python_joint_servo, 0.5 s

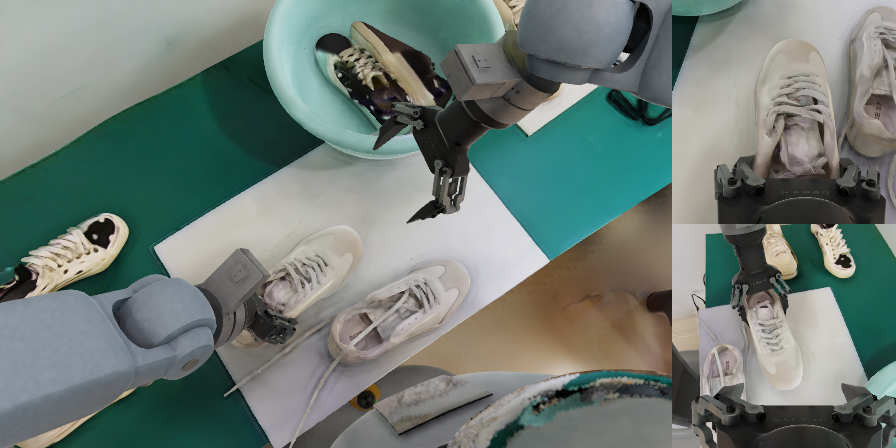R joints -139 -22 109 120 50 -38 -53, 353 -99 241, 0 53 -85, 100 0 -1, 103. L joints 120 50 -56 -130 -91 20 -9, 306 86 75, 13 -36 -93, -94 -34 0, 78. Camera 126 66 952, 28 -11 -95, -37 -93 0
right.servo_j([-2.423, -0.377, 1.902, 2.088, 0.869, -0.664, -0.923])
right.gripper.move(0.103)
left.servo_j([2.098, 0.868, -0.982, -2.268, -1.586, 0.345, -0.160])
left.gripper.move(0.078)

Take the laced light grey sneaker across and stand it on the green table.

right.servo_j([-2.372, -0.491, 1.871, 2.051, 0.842, -0.689, -0.954])
left.servo_j([1.966, 0.940, -1.068, -2.177, -1.556, 0.406, 0.126])
left.gripper.move(0.038)
